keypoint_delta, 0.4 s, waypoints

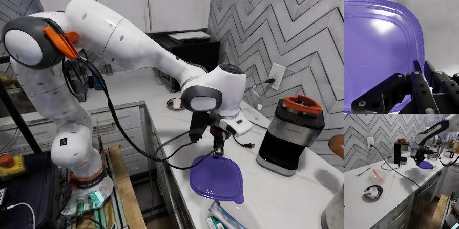R 159 502 442, 0 100 2, 21 -2 98, 13. Camera 592, -1 57 82, 100 2 0

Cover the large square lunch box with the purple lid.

R493482377508499508488500483
